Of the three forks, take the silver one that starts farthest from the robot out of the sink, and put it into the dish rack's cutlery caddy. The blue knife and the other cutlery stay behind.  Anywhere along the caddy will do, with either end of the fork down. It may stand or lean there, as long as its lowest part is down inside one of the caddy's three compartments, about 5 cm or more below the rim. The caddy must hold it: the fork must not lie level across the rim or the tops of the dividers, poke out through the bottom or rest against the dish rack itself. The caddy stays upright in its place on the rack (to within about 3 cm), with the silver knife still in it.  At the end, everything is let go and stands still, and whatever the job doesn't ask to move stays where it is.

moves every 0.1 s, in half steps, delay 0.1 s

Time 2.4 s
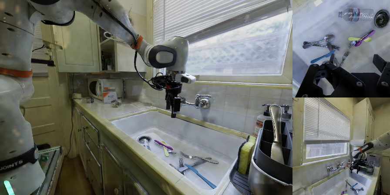C511 R534550395496599515492484598084e430440353

R567550506502518501500
R570554509503520503500
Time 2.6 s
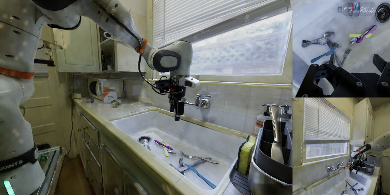C511 R538553395496599516495484599084e434443355

R579560511504522501500
R565548507504518501500
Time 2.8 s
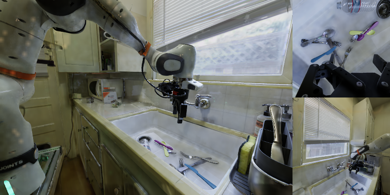C511 R542557396496599516500484599084e438446356

R566554508503518503500
R569556508503520503500
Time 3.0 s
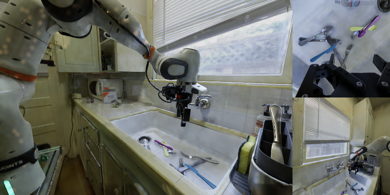C511 R546561396496598517503483599084e442449357

R578562510504522501500
R562550510503518500500
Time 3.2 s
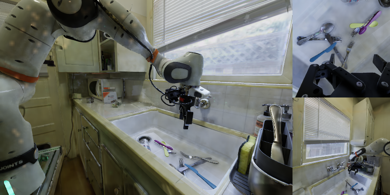C511 R551565396497598518507482598084e445453358

R565556509503518500500
R566560511503520503500
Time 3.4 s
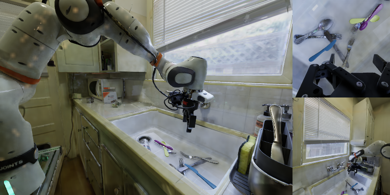C511 R555569397498598518511482598084e449457359

R574566511503522503500
R560552508503518503500
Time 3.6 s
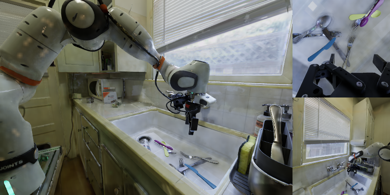C511 R558572397498598519514482597084e451460360

R562558507503518503500
R560558508503518503500
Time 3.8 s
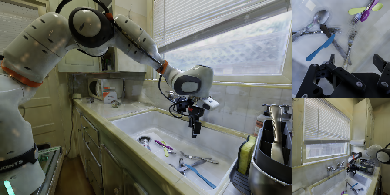C511 R563577397499598519518481597084e456467361

R559556510503518503500
R554554510503518503500
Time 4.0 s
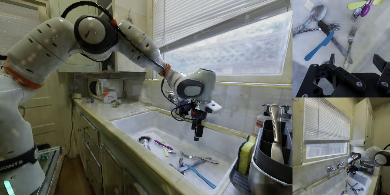C511 R567581398500598520522481596084e458472361

R538538508503512503500
R531532507505512504500
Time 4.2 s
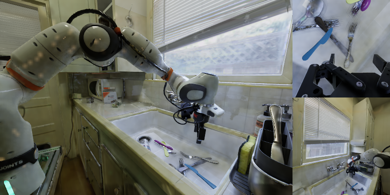C511 R570585398501598520525481595084e461476361

R526526506503510505500
R523522506503510505500
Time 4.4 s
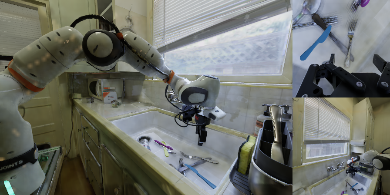C511 R572587398501598520526480594084e462480362

R519522505503510505500
R516520506502508504500
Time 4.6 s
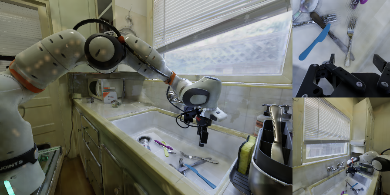C511 R574588399501598521528480594084e463482362

R513520506502508504500
R512518505502508504500
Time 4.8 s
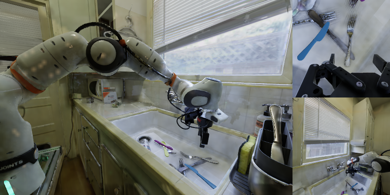C511 R575589399502598521529480594084e464484362

R510518503503508505500
R509514502503506505500
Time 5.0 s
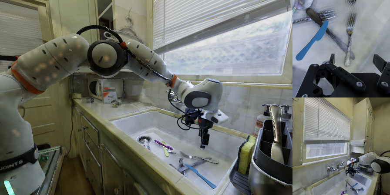C511 R576591399502598521530480593084e464486362

R504510501503506505500
R502506501502506504500
